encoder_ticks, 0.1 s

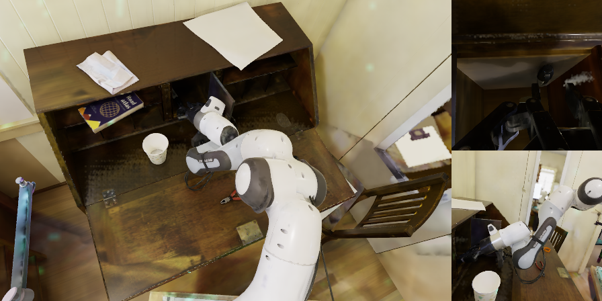R joints -7 56 22 -99 -32 207 2, 768 260 46, 69 48 -53, -54 84 6, 33. Camera 58 185 1017, 47 -9 -88, 5 -99 13
1963,2686,2298,922,1687,4403,2068,33

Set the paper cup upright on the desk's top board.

1994,2501,2243,725,1772,4380,2076,32
